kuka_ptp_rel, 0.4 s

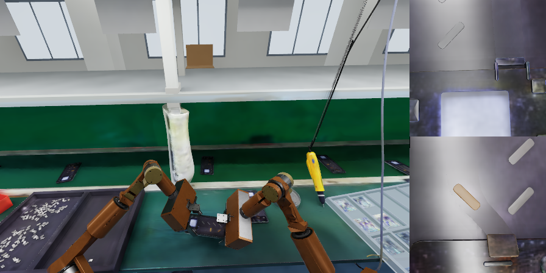R joints 149 -94 -98 -96 26 109 -43, 574 -56 70, 22 39 -89, 97 -14 18, 84. L joints 23 97 -66 -82 -47 101 40, 601 42 71, -10 -49 -86, -98 19 1, 79. Base. Camera 201 2 660, 88 1 -48, 0 -100 -2

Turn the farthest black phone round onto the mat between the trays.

R: PTP_REL {A1 2.77, A2 0.05, A3 4.61, A4 8.14, A5 4.18, A6 2.75, A7 -0.36}
R: GRIP(83.2)
L: PTP_REL {A1 -0.01, A2 -0.01, A3 0.02, A4 0.02, A5 0.03, A6 -0.31, A7 -0.08}
L: GRIP(68.2)
